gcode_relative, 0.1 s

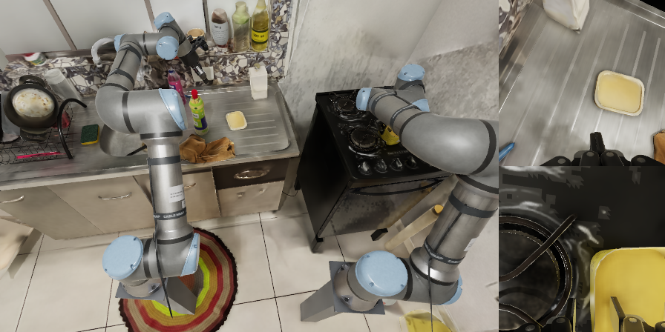R 629 -558 275, 5 -15 -99, 31 -94 16, 35. L 830 255 333, 3 -41 -91, -83 -52 20, 1. Camera -193 4 1159, 56 2 -83, 6 -100 1

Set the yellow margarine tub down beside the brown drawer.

T1 G91 G1 X-0.1 Y0.1 Z-0.4 A0.0 B0.0 C0.0 S0.3
T2 G91 G1 X0.0 Y0.0 Z0.0 A0.0 B0.0 C0.0 S0.0
